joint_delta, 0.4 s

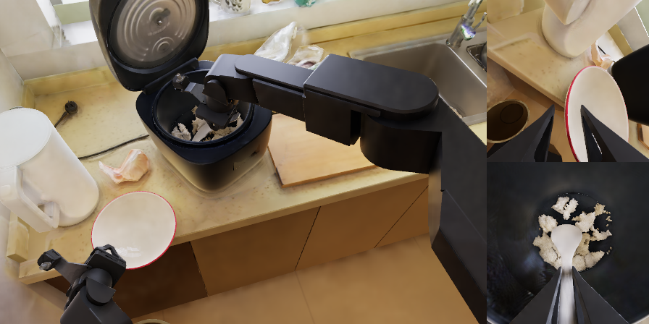R joints -82 4 100 -41 -86 11 64, 630 -9 159, 19 12 -97, 76 -64 7, 16. L joints 0 -2 10 106 30 26 -52, 428 286 54, 78 0 -63, 43 -74 53, 41. Camera 113 71 773, 54 -15 -83, -27 -96 0

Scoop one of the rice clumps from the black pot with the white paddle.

R504472510543502514517484 L500500500500500500500499
